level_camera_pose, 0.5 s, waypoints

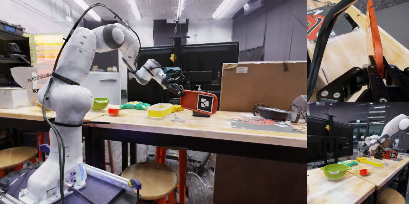R 188 78 984, 61 50 -61, -73 7 -68, 13. Camera 232, 0 13 99, 100 -1 0
R547519496561550439427507432013

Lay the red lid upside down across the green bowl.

R505503521577561481447543426000
